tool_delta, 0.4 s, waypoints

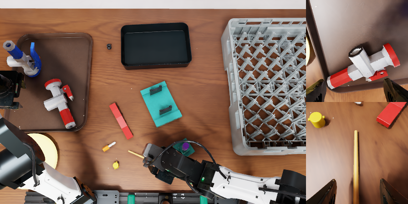R -7 857 104, -64 71 28, 40 -1 92, 44. L -415 739 284, 4 99 10, 4 -10 99, 58. Camera 898, 0 94 34, 100 0 0

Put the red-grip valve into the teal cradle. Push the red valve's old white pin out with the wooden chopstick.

R500500500500500500501 L496493537493471464499
